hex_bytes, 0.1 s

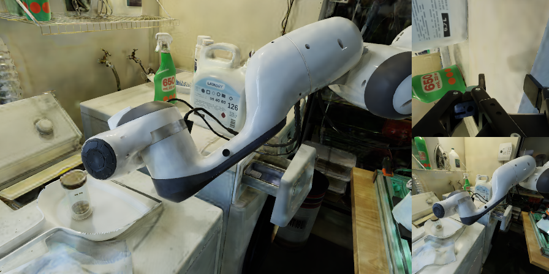R -98 363 653, 18 38 91, -21 92 -34, 50. Camera 373, 2 47 88, 100 -5 0

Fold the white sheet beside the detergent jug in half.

7FC7F07E9800800800D87
